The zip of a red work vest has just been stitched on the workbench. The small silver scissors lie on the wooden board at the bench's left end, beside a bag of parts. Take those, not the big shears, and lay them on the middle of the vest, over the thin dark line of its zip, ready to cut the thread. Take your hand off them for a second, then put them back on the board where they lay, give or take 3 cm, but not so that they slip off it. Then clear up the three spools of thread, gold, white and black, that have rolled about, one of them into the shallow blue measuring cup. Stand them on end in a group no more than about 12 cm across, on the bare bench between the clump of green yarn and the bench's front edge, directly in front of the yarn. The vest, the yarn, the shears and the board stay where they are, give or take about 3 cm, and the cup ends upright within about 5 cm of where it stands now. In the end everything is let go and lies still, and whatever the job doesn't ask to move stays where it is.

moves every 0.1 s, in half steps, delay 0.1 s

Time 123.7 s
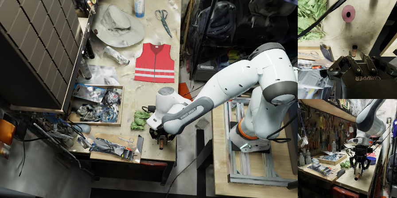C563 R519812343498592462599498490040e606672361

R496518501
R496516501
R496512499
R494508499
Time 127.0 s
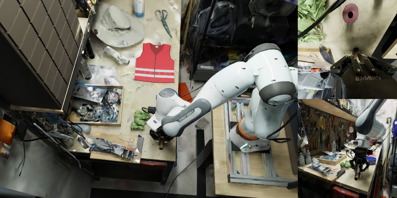C563 R518815343496593463599500489018e604672361

R502500500500500500482
R502500500500500500482
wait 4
R500490500
R500480500
R502464502504498499490
R505452505511496498490
R510452512523492496490
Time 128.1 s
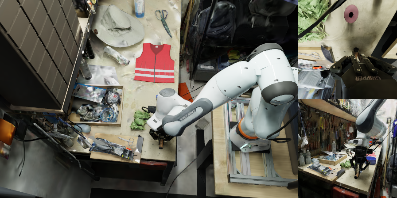C563 R517812344495593464599501490018e606672361

R513456519534488494490
R516468521542486496490
R518478526546484494490
R517486528547484497490
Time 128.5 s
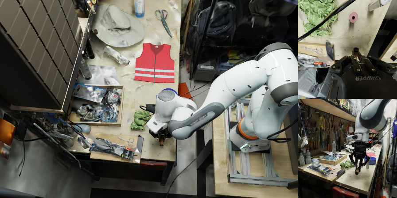C563 R518806346498598479600502498018e612670360

R517488530549484497490
R515490531551484499490
R512488533551486501490
R512488535552486504490
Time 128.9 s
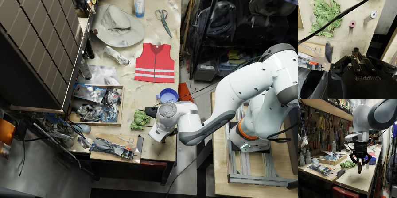C563 R520805350499600504600500509018e615669358

R509486536552486506490
R507486538551484510490
R505486538551484512490
R505486538551484512490
